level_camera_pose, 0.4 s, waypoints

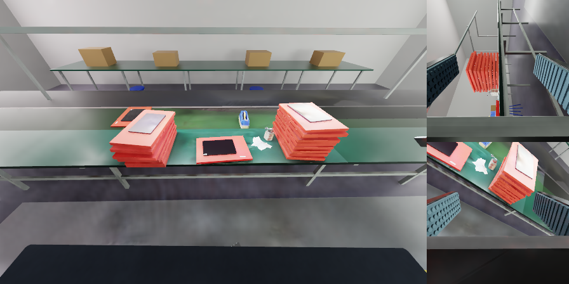R 491 173 245, 9 68 73, 82 -46 33, 84. L 115 750 154, 91 0 42, 0 100 0, 84. Base. Camera 761, 0 65 76, 100 0 0
R623543311509568573582454533084 L529687288591500542500600500084 B500500500

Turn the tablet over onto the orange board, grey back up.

R615566343510586551596479516084 B500500499
